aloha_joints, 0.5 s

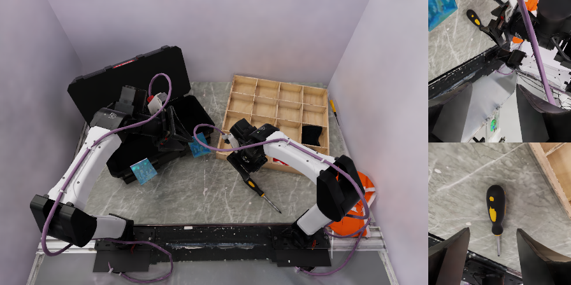R joints 38 91 67 -57 -1 -3, 217 -134 89, 12 11 -99, 66 -75 0, 56. L joints -18 76 78 -56 44 -41, 232 89 281, 19 -80 -57, 4 -58 81, 53. Camera -178 11 956, 52 -2 -86, -1 -100 1
[-0.312, 1.332, 1.364, -0.969, 0.770, -0.711, 0.60, 0.670, 1.582, 1.163, -0.990, -0.012, -0.046, 0.63]

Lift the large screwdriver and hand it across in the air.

[-0.312, 1.332, 1.364, -0.969, 0.771, -0.711, 0.61, 0.658, 1.636, 0.988, -0.775, -0.015, -0.076, 0.63]
